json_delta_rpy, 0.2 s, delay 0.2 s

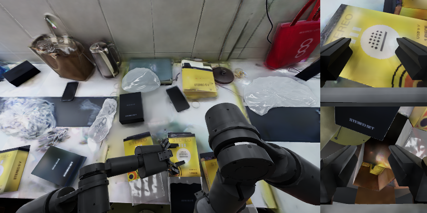R 164 -221 159, -41 -8 -91, 38 -92 -9, 43. L 371 -162 69, 23 -70 -67, -95 -32 0, 59. Camera 288 -99 635, 49 4 -87, 4 -100 -3

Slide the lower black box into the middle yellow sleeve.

{"right": {"position": {"x": -19.3, "y": 1.9, "z": -17.6}, "rotation": {"roll": -1.9, "pitch": 1.8, "yaw": -3.6}, "grip": 0.58}}
